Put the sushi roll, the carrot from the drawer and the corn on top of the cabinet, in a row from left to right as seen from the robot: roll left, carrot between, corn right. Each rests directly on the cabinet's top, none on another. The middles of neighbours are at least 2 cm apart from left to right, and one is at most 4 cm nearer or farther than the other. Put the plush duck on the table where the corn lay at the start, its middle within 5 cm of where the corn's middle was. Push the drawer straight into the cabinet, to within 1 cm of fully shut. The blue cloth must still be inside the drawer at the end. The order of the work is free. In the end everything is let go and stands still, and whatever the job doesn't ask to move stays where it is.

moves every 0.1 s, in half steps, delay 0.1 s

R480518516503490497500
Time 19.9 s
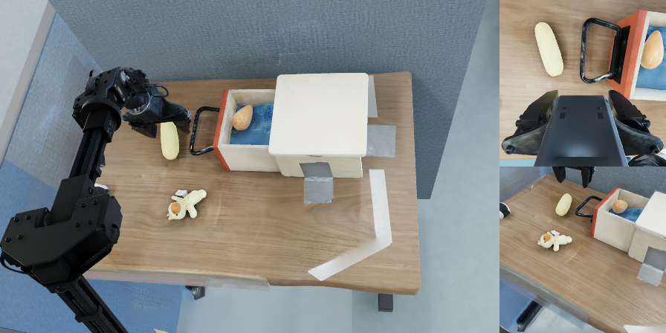C561 R433663359507599514400507504056

R461542531505482498500
R435570547510466496500
R419594555511454494500
R434588538504466495500
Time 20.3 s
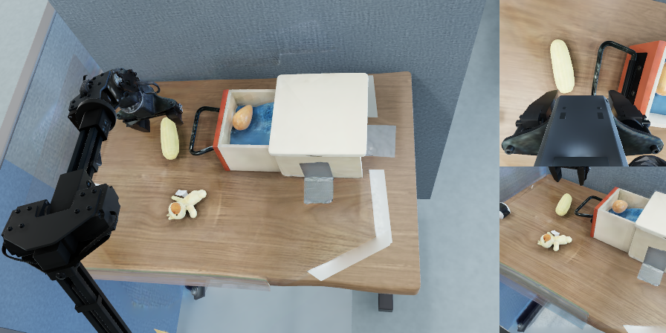C561 R425667366506597524401509491056

R457576519499484497500
R480546507498494499500
R491522501
R496512498
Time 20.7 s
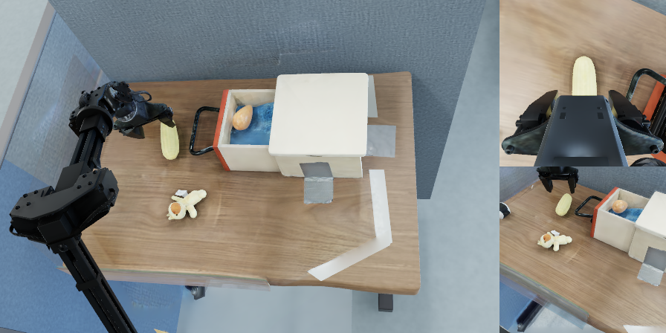C561 R418678370505596526403511480056

R496508500
R496510498
R496508498
R496506498
R498506499
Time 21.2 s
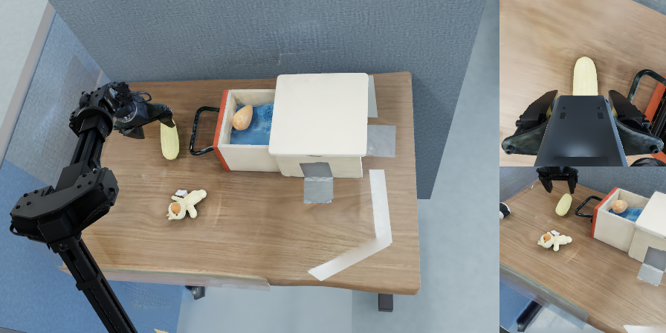C561 R418678371505596526403511480056

R498504499
hold
hold
hold
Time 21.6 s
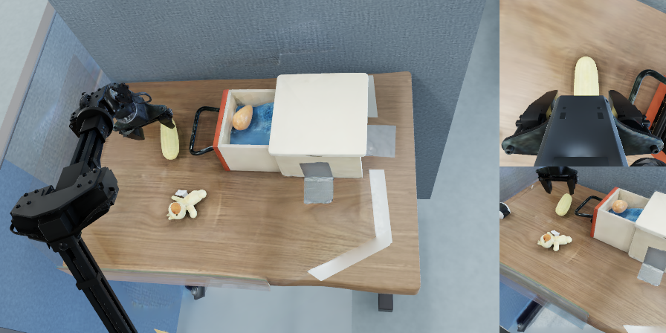C561 R417678370505596526403511479056

R512528496498500499500
R523554492496502498500
R523562492
R519558491494502498500
R516544494
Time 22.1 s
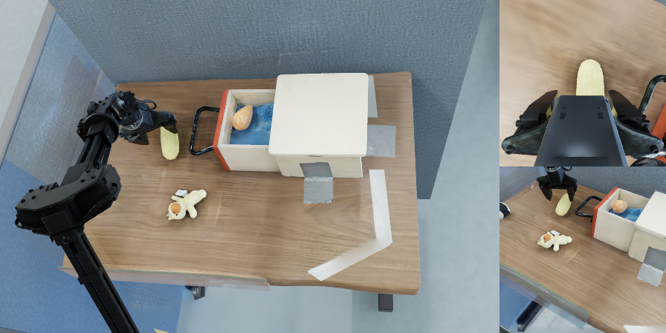C561 R417686371504596527403511478056

R515532495
R512518496498502499468
R512508496498502499468
R510504498498502499480
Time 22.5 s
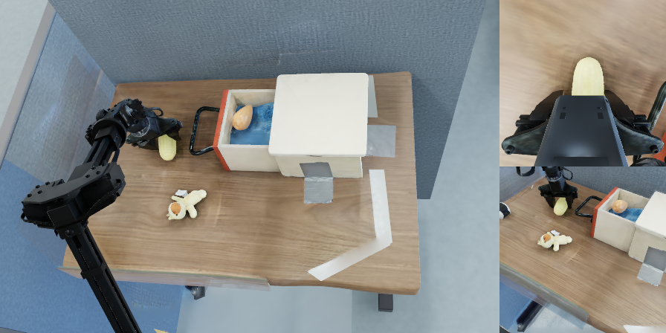C561 R418690371505596527403511478032

R510504498498502499492
R510504498498502499493
R510504498498502499493
R502482501
R494460504502500501490
R490440502
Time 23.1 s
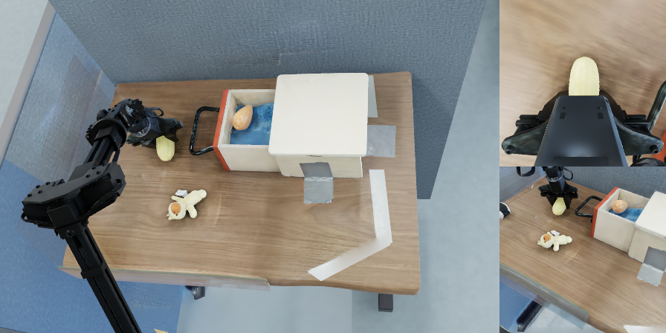C561 R418690371505596526403511478031

R488434497499500502490
R487438501501500503504
R488450502
R491468501
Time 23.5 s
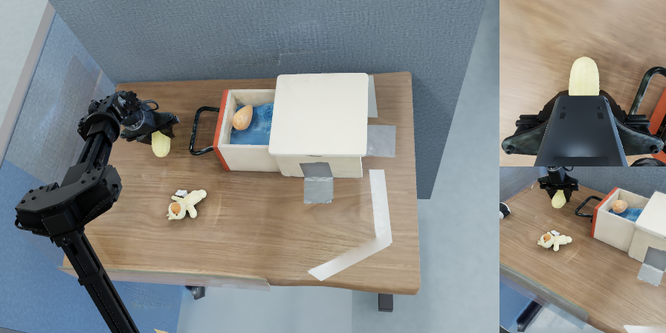C561 R419683369506597524403511479031

R493482501502498501490
R493488501
R493488501502498501504
R494490500
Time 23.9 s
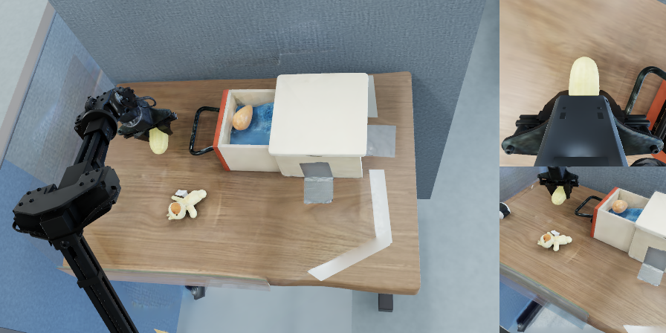C561 R419681370506597524403511479031

R496490500
R496492500500498500490
R496496500
R497498501502500501504
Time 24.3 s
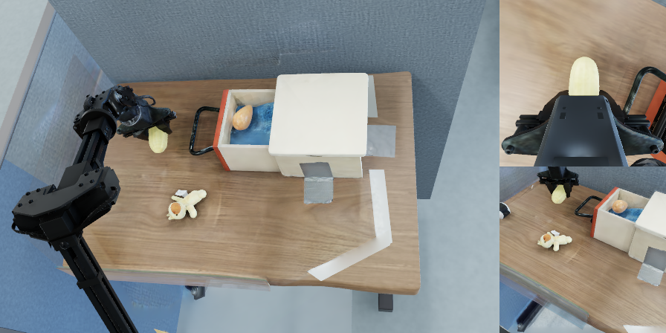C561 R419680370506597525403511479031

hold
hold
hold
R498500499500500500490
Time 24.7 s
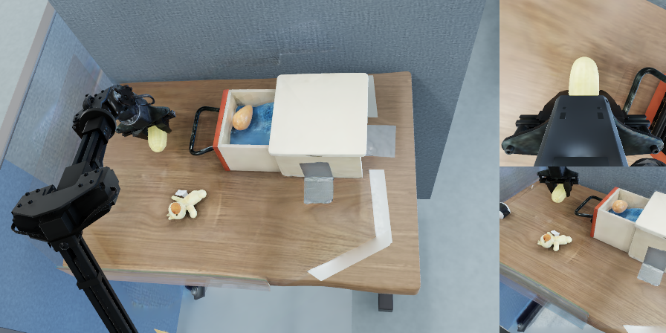C561 R418680370506597525403511479031

R519486495497502501490
R541470489497506501504
R577446487499510502500
R606430486500514504500
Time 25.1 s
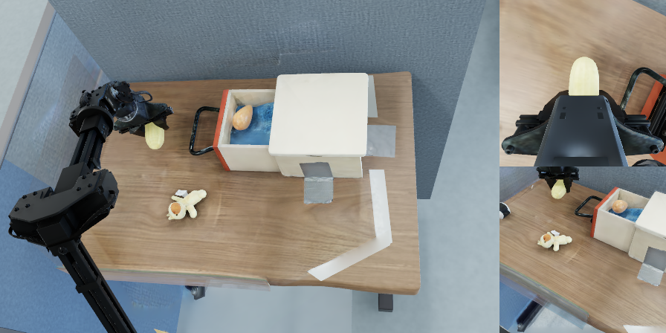C561 R421674369504597526403510478031

R634434484500520506500
R650442482500524506490
R657454481502526505490
R662462481502526505504
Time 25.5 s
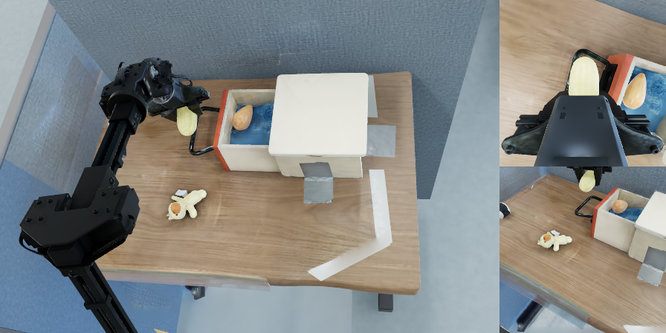C561 R442663367503597526401506486031

R663484477499526508500
R663502473494526508500
R668504472495526507500
R666500471498526506500
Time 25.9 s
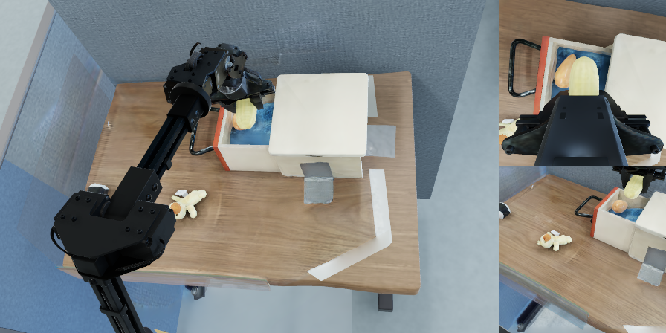C561 R473657363501597526400502498031

R660510469497522507500
R654514469497520507500
R625522470496516505500
R598530474497512503490
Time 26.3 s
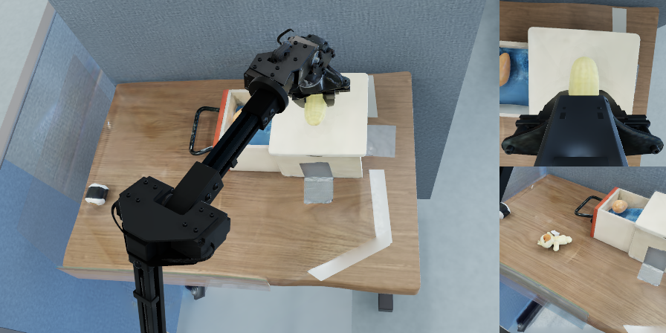C561 R496657360501597525400499507031

R553540481497508503490
R525548487497506501504
R510542491
R504532495
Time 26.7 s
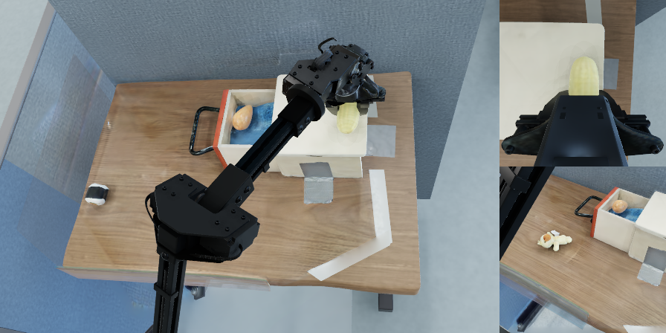C561 R505661359502597525401499511031

R504522495499502502522
R506514496499502502522
R506510496497502501514
R507510494
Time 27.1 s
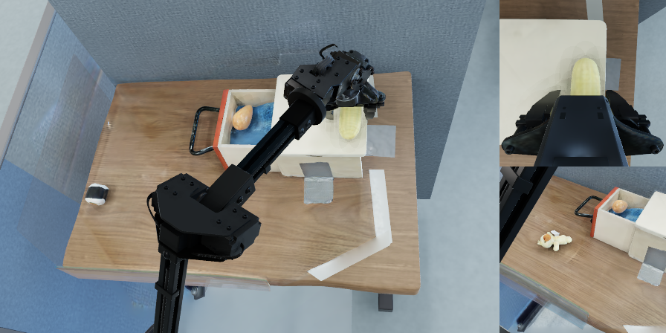C561 R505664358501597525401498511051

R506510496
R506510496
R504508495
R504504495
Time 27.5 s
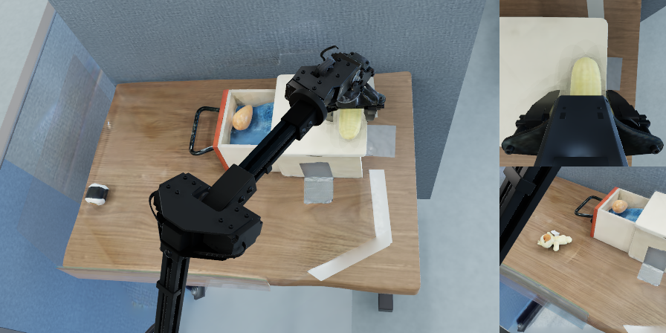C561 R505665358501597524401498511051

hold
hold
hold
hold
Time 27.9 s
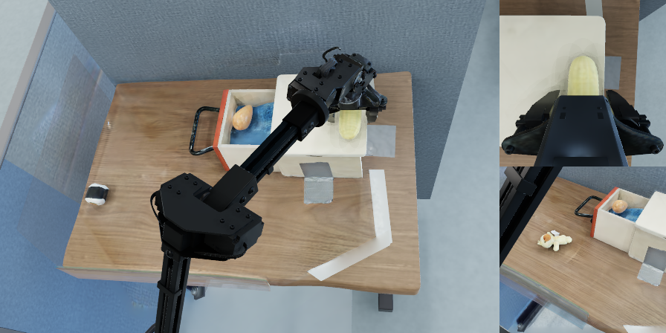C561 R506665358501597524401498512051

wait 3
R502466501503500499500
R504432500504500495500
R490414504503506497500
R473412508504512502500
R436440512508534506500
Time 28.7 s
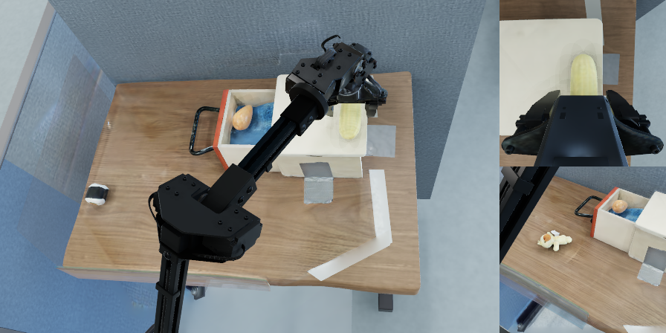C561 R505656357500597523402496518051

R407472515511554509500
R383498521514560512500
R375510524516564513500
R378518523515566515500
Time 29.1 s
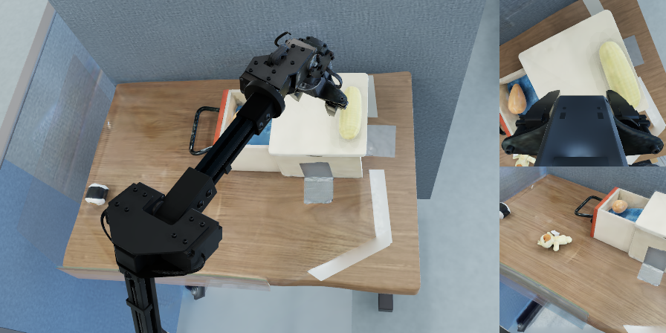C561 R494654358503595530419485557051

R376524522515564515500
R380540522512558514500
R380554522508550512500
R410548519503526508500
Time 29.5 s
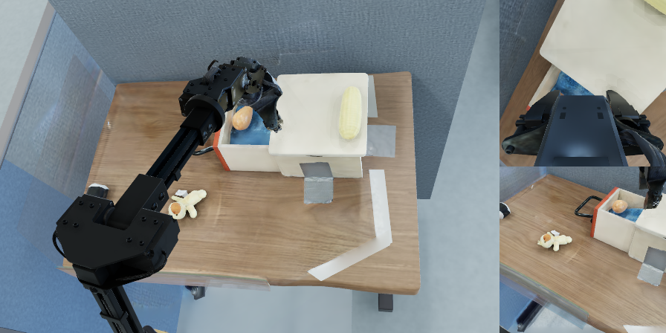C561 R475663359511593536466470589051

R435536516501504503500
R468518510
R484510502
R488502502
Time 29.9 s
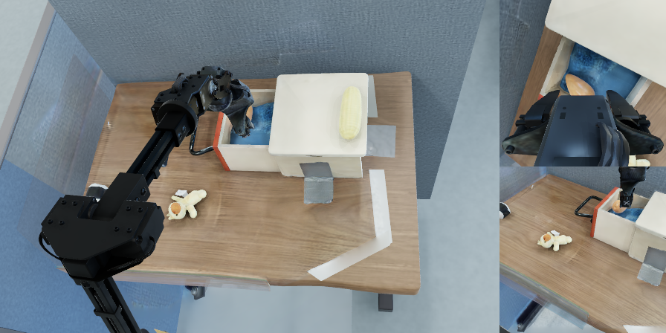C561 R468666361510592537468468589051

R493500501
R493500501
R493500501
R495500502
R497498503
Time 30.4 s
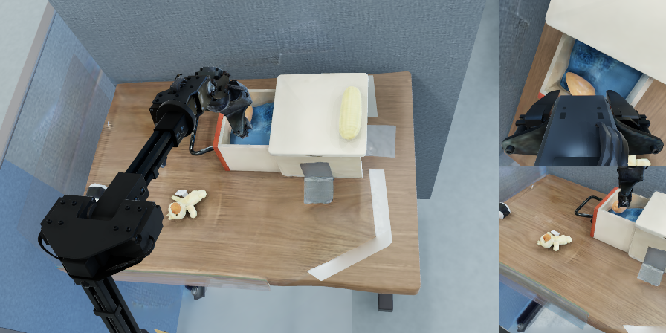C561 R467666362510592537468468589051

hold
hold
R506520511503498503500
R510536524507496505500
R511548520
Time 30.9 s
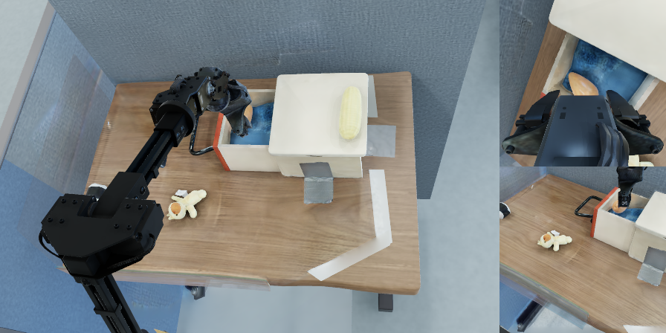C561 R466668363509591539467466588051

R511550515
R510536513
R510526508
R507514505499500502465
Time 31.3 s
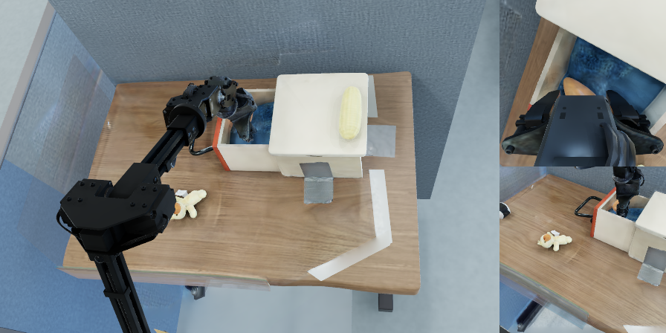C561 R467676366508592539466466588051

R506506502499500502465
R504504500499500502478
R504502502500500500484
R504504502500500500485
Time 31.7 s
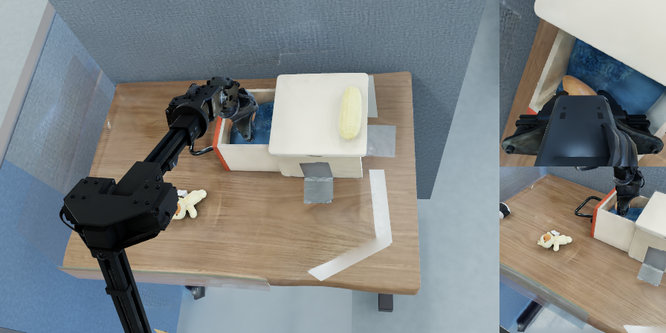C561 R467677366507592539466466588032

R504502500500500500485
R509480499
R512460498
R516438498
R521428496
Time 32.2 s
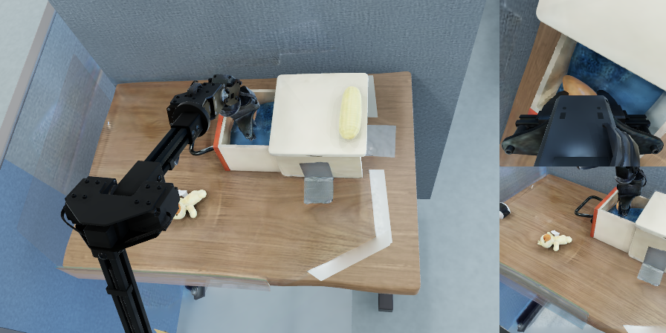C561 R468676366507593537466467588032

R522432498
R518444499
R510468498
R505484498
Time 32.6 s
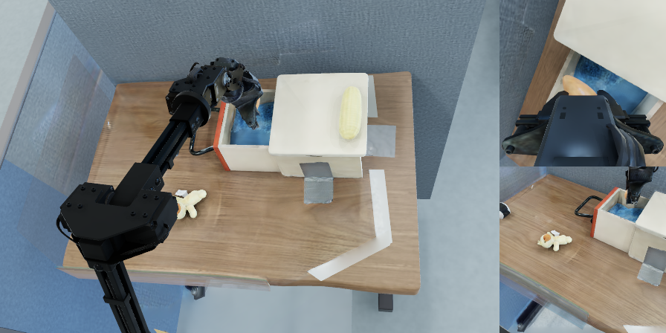C561 R471667366507592538466467588032

R503490497
R502490496
R502490496
R501490498
R501490498
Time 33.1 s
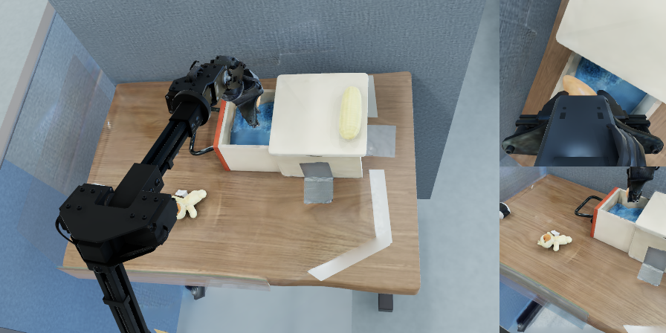C561 R471666366508592538466467588032

R501496498
R502498501
hold
hold
